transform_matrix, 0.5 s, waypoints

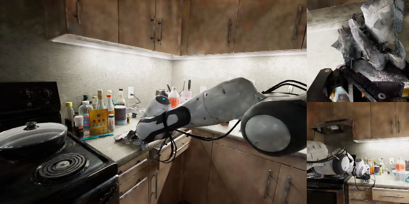R 936 -18 26, 64 -2 -77, 2 100 -1, 79. Camera 262 419 396, 76 -63 -18, -63 -77 3
matrix: -0.772 0.016 0.635 0.936 0.007 1.000 -0.016 -0.018 -0.635 -0.008 -0.772 0.026; gripper: 0.079

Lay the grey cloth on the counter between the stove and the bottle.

matrix: -0.759 0.013 0.651 0.941 0.008 1.000 -0.011 -0.016 -0.651 -0.003 -0.759 0.024; gripper: 0.039
